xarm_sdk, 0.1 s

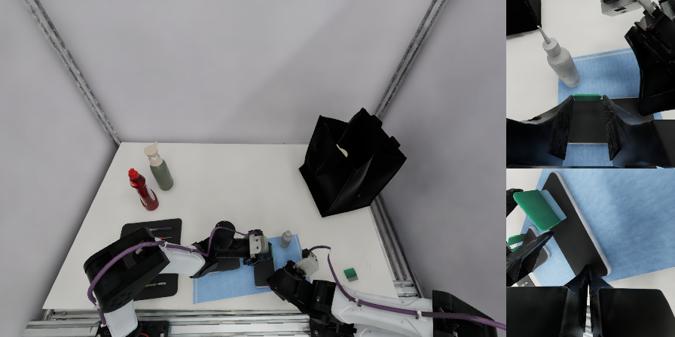R 145 -98 25, 60 25 -76, -45 -68 -58, 0. L 222 -94 63, 8 -96 -26, -99 -4 -13, 37. Camera -49 -19 842, 62 -3 -79, -2 -100 2
right.set_servo_cartesian([144.5, -97.8, 24.6, -142.4, -17.1, -46.3])
right.set_gripper_position(0)
left.set_servo_cartesian([221.5, -93.7, 63.5, -153.1, -72.8, -113.3])
left.set_gripper_position(365)

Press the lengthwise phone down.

right.set_servo_cartesian([135.2, -112.8, 10.3, -147.1, -18.2, -44.1])
left.set_servo_cartesian([218.3, -88.8, 37.9, -161.8, -71.1, -104.7])
left.set_gripper_position(0)
